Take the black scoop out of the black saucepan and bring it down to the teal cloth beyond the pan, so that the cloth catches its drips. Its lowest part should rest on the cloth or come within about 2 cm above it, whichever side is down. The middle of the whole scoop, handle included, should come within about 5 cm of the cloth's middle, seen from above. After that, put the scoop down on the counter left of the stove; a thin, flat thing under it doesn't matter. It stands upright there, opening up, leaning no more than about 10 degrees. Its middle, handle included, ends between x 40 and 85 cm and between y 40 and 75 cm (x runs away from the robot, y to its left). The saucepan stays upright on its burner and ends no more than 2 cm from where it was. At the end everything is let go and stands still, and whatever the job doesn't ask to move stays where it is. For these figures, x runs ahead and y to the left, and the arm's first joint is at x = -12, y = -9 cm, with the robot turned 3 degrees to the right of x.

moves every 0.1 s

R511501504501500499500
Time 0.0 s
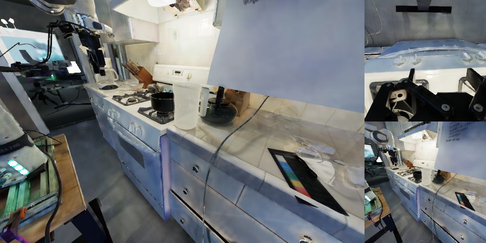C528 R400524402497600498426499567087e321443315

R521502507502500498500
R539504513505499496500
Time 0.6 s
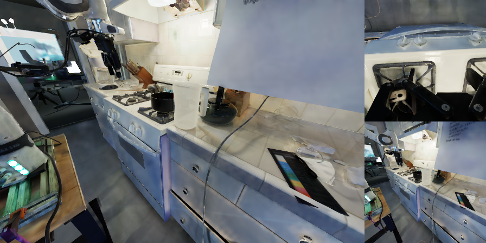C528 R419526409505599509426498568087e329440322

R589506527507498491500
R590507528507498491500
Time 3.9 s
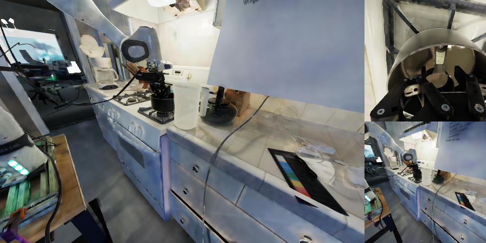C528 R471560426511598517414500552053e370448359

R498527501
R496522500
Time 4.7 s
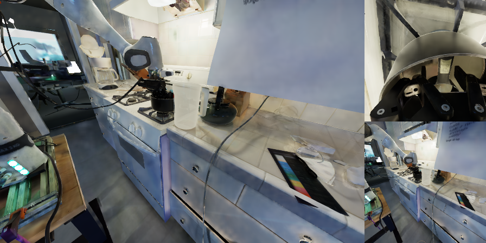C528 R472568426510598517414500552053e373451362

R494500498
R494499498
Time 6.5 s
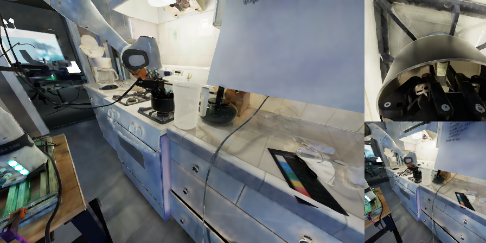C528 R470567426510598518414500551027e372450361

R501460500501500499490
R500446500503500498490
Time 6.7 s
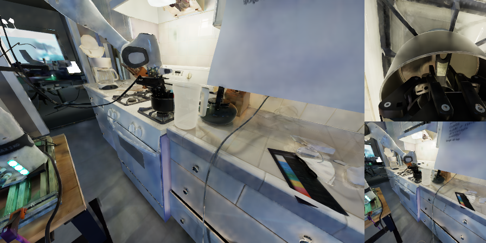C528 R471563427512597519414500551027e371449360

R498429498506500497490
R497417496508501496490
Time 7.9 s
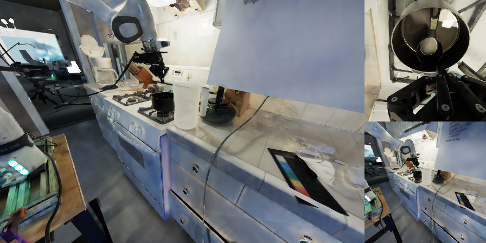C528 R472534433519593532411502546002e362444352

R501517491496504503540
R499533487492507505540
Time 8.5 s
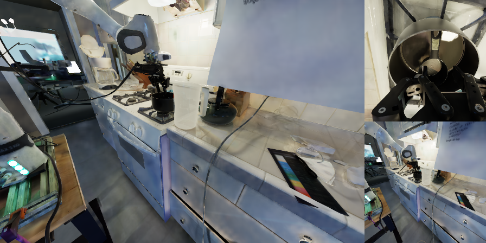C528 R471551429513597522414500551050e367446356

R503552495497504501505
R503543497498503500500
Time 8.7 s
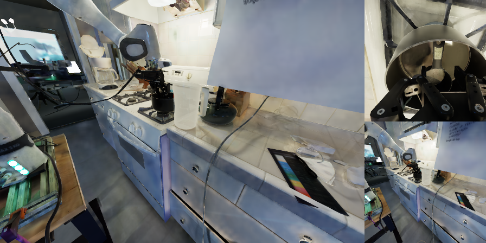C528 R471558428513597520415500552053e369448358

R502536499
R501528501
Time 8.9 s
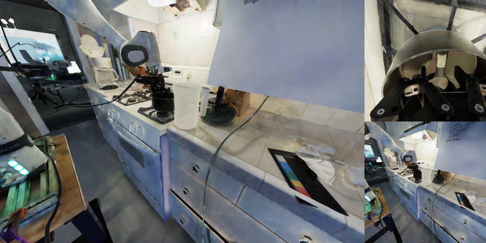C528 R471564427513597519415501552053e371449360

R501523503
R500515504
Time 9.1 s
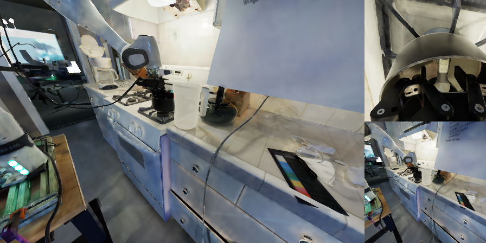C528 R471567427513597518415501553053e372450361

R500509504
R499505504
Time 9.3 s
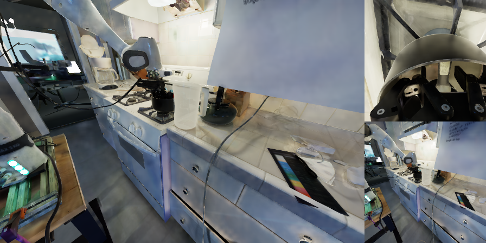C528 R471568427513597518415502553053e372450361

R499503504
R499502504
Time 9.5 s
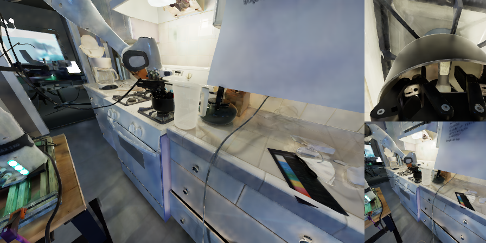C528 R472568427513597518415501553053e372451361

R499502504
R499503503
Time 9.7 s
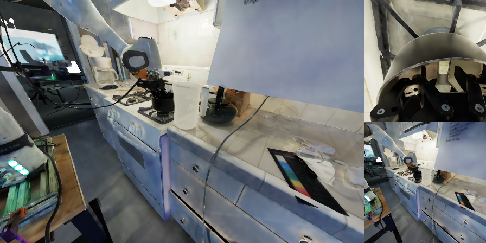C528 R471568428513597519416501554053e373451362

R499503502
R500502501
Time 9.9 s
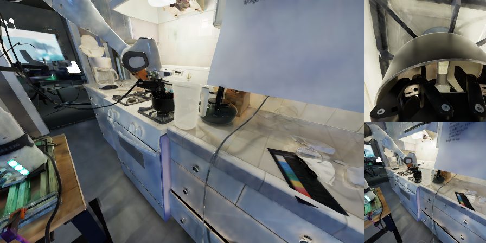C528 R471568428513597519416501554053e373451362

hold
hold
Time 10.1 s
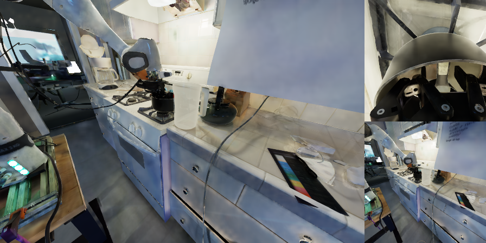C528 R471569428513597519416501554053e373451362

hold
hold
R500502500500500500460
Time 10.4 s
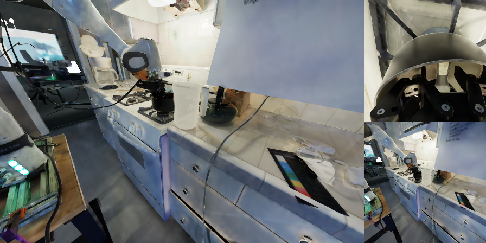C528 R471569428513597520416501554051e373451362

R500504500500500500460
R500504500500500500460
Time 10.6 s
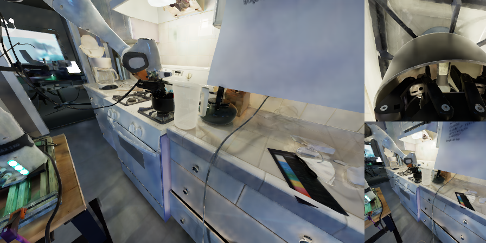C528 R471569428513597520416501554035e373451362

R500503500500500500460
R500502500500500500470
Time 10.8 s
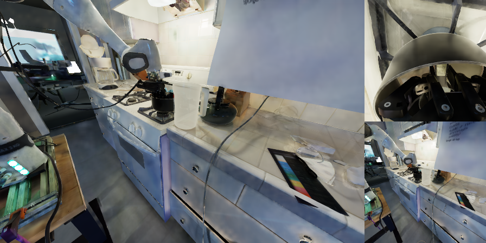C528 R471569428513597520416501554026e373451362

R499501500500500500474
R499491500500500500474
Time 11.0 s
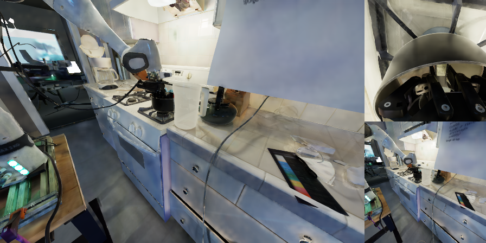C528 R471569428513597520416501554026e373451362

R499482499500500500474
R499470499
R498459499501500499490
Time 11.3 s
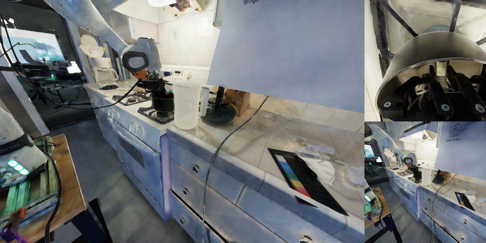C528 R472567428514597521416501554026e372450361

R497444498503500499490
R496435496503500499490
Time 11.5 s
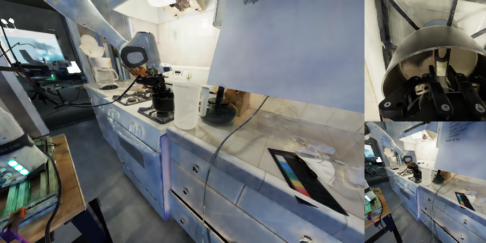C528 R472560429516596523416501554026e370448359

R494423494505500498490
R494416493505500498490
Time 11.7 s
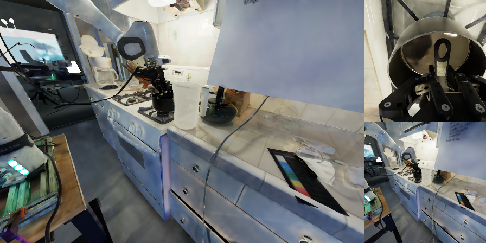C528 R472550430518595526415501553026e366446356

R498427511506495498490
R501441529506490499490
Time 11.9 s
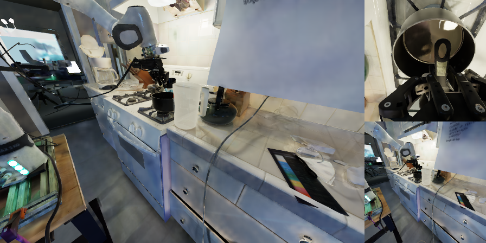C528 R472538432520593531414502552026e363444353

R506465551506485499490
R510485567505482500490
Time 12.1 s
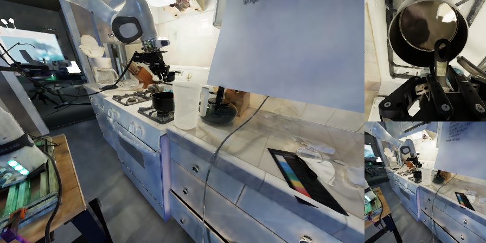C528 R472532439520591536411501545026e363444353

R514498569503482500490
R517503566502484500490
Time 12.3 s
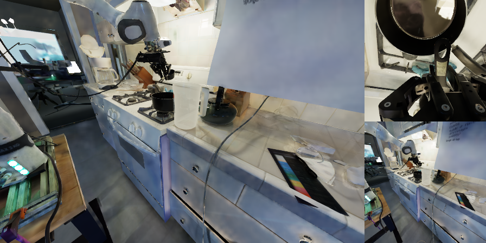C528 R473532449517590540407501537026e366446357

R517503553502487500490
R516500542502489501490
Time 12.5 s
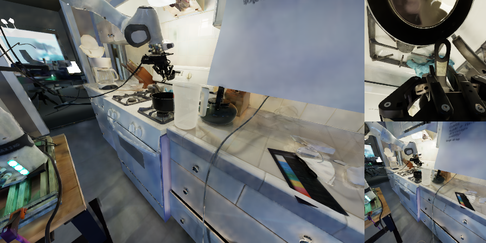C528 R475533457516589542405502531026e370449362

R512496525501493502490
R508494513500495502490
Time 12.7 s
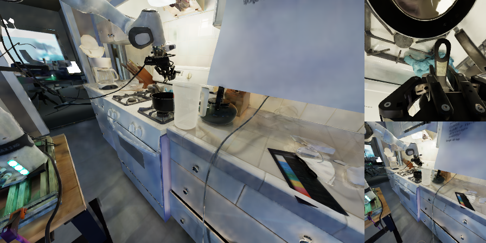C528 R476534461515589544404502528026e372451364

R505493505499497502490
R503493502499498502490
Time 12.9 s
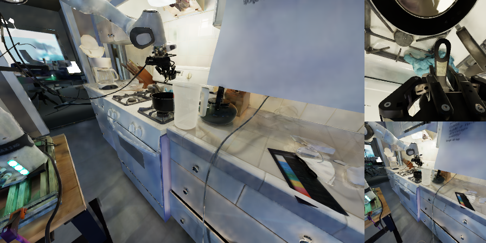C528 R477534462515589544404502528026e373452365

R502493500
R502494500
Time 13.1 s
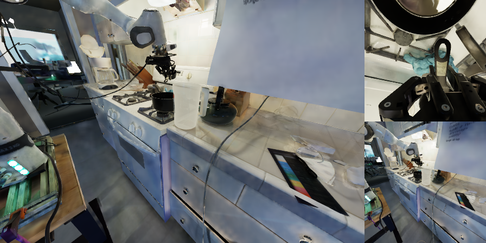C528 R477533462514589544404502527026e373452365

R502496499
R502498499
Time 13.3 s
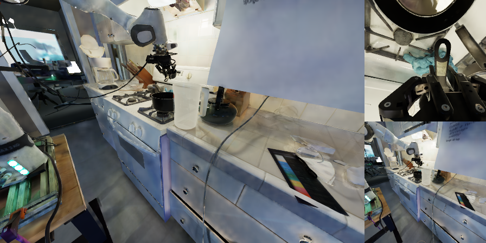C528 R477532462513589544404501527026e374452365

hold
hold
